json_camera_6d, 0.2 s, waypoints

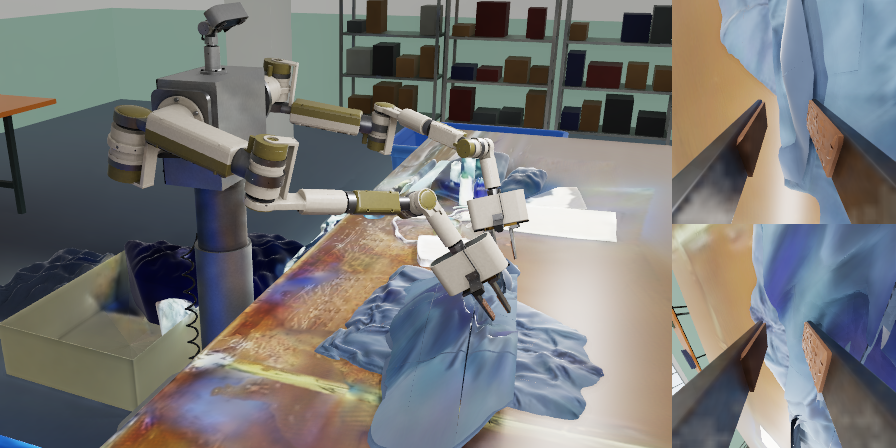R 363 192 1635, 56 82 13, -78 47 41, 32. L 459 85 1970, 18 98 -7, -92 20 34, 35. Camera 883, 0 -94 -34
{"right": {"position": [0.363, 0.192, 1.635], "rotation": [-0.269, 0.332, -0.904, -0.781, 0.474, 0.406], "gripper": 0.032}, "left": {"position": [0.459, 0.085, 1.970], "rotation": [-0.349, -0.007, -0.937, -0.919, 0.197, 0.341], "gripper": 0.035}}

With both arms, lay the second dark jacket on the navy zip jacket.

{"right": {"position": [0.363, 0.192, 1.635], "rotation": [-0.269, 0.332, -0.904, -0.781, 0.474, 0.406], "gripper": 0.032}, "left": {"position": [0.458, 0.085, 1.969], "rotation": [-0.350, -0.007, -0.937, -0.919, 0.197, 0.341], "gripper": 0.035}}
